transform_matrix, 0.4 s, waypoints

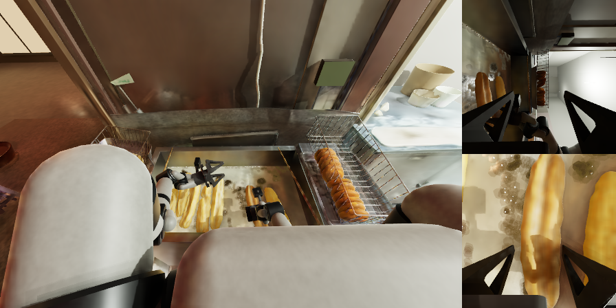R 408 -54 37, 38 18 -91, 22 -97 -10, 84. L 521 110 247, 41 -91 0, -1 0 100, 88. Base. Camera 63 63 841, 68 0 -73, -1 -100 -2
right matrix: 0.897 0.225 0.381 0.408 0.167 -0.970 0.179 -0.054 0.410 -0.097 -0.907 0.037; gripper: 0.084
left matrix: 0.912 -0.006 0.411 0.521 0.411 -0.001 -0.912 0.110 0.006 1.000 0.001 0.247; gripper: 0.088
base: 0.000 0.000 0.000

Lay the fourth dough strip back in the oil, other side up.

right matrix: 0.898 0.223 0.380 0.407 0.166 -0.970 0.178 -0.054 0.408 -0.097 -0.908 0.021; gripper: 0.083
left matrix: 0.912 -0.005 0.411 0.521 0.411 -0.002 -0.912 0.110 0.005 1.000 0.000 0.247; gripper: 0.090
